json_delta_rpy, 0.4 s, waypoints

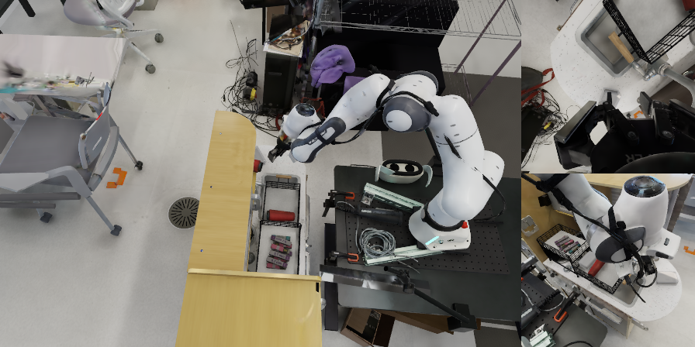R 610 -267 172, 27 0 -96, 62 76 18, 52. Camera 572 594 1469, 6 -51 -86, -99 -12 0

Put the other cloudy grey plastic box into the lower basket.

{"arm": {"position": {"x": 82.3, "y": -89.1, "z": -86.7}, "rotation": {"roll": 4.5, "pitch": 5.9, "yaw": -18.7}}}
